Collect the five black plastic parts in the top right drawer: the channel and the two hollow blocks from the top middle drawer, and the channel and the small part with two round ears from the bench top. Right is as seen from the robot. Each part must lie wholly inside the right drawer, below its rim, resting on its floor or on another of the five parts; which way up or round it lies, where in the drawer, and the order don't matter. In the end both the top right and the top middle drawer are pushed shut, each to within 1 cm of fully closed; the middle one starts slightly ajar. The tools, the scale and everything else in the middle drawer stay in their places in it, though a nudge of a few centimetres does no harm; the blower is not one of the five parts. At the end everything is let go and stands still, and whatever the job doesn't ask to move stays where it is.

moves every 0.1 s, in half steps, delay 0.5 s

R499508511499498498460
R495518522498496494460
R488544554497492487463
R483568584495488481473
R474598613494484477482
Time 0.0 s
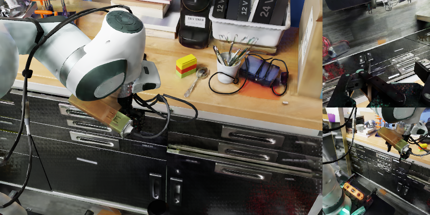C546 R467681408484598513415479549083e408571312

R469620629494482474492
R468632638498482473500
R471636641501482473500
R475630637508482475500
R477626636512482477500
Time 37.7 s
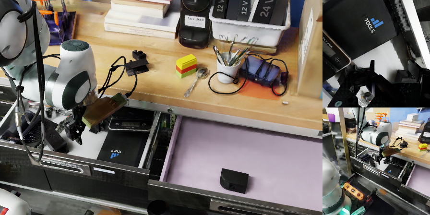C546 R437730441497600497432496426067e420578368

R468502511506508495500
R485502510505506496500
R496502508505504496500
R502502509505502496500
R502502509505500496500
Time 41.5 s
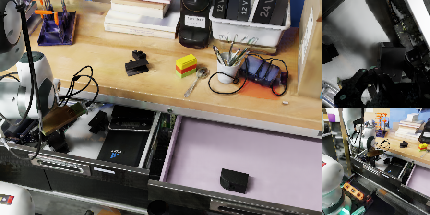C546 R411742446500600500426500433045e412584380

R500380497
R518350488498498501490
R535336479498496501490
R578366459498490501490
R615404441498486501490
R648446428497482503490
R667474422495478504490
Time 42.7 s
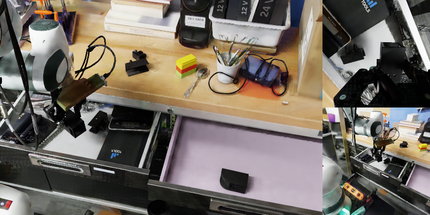C546 R432716445502600501433503426045e415573358

R666492456498474507490
R670496461497474505490
R671500465497474505490
R672502467498474507490
R672504470498476507490
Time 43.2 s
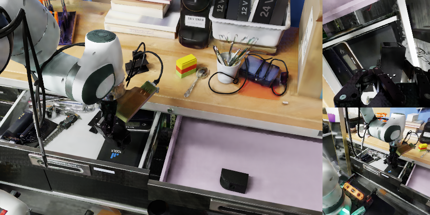C546 R468715432503600501446502416045e422573356

R660516474499478508490
R646528478499478508490
R605564492499484508490
R569596502501488507490
R530616514502494509490
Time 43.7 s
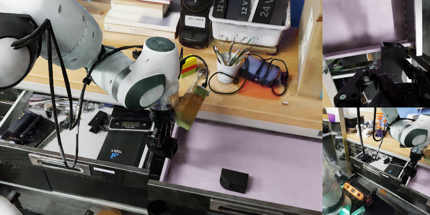C546 R503714422503600500462502408045e432577360

R509624524504498507490
R500608526504500505490
R498588525505502503490
R499556524507502505490
R501532523508502504490
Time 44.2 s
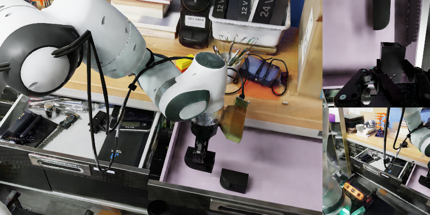C546 R527725414502600498473499404045e445587368

R499510521508502504490
R498500520508504504490
R495498519508504504490
R492500519507504505490
R492500519507504505490
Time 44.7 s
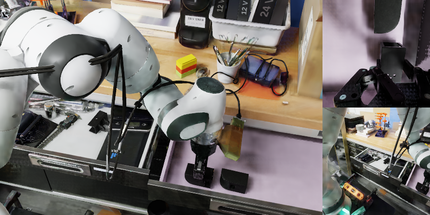C546 R528742415501600496475497403045e452596375

R492502519507504505490
R493502514507502505516
R496502508504502502516
R497500503501500502516
R498500501500500500511
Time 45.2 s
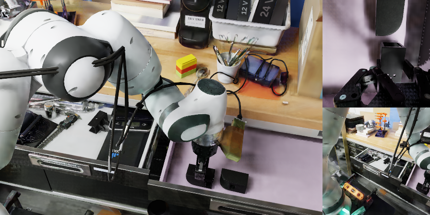C546 R528742415502600497474498403045e453597375

hold
hold
hold
hold
hold
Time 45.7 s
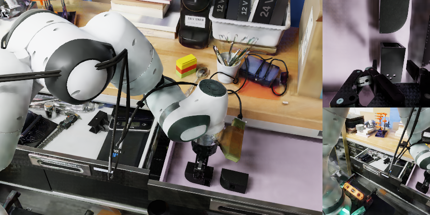C546 R528743417500600500473500404060e454597375

R499484498
R499470498
R494426499500502503500
R492386499
R465372508498516504493
R442374514498530504493
R396416528495550504494
R359456536494566505500
R333490542491578505500
R324504544493586504500
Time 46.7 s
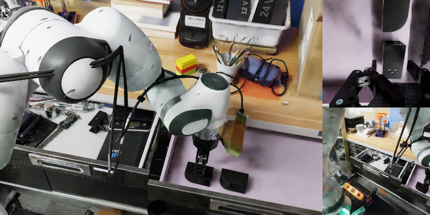C546 R528733420499600502472502404059e451593373

R331506546493590501500
R336504547496592498500
R342500547496592498500
R343500549497592497500
R346498549497594497500
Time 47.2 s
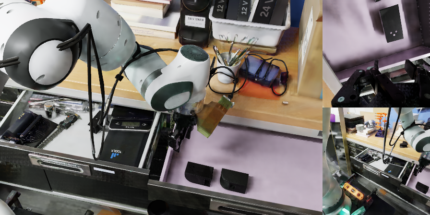C546 R506725432495600501437498422053e439586371

R347500551498594494500
R353500551498592494500
R359502549498588494500
R378502544498580494500
R396504537499572493500
